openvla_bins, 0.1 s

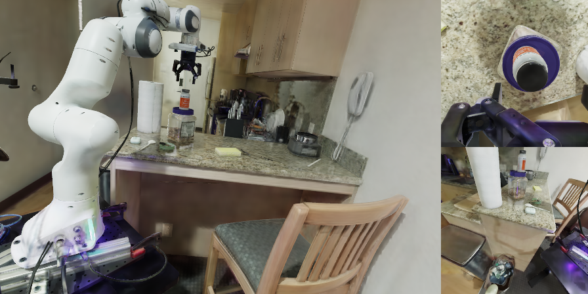R -181 -332 1167, -15 95 27, -94 -22 25, 87. Camera 358, 14 -95 -29

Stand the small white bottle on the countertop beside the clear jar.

127 139 131 128 128 128 255
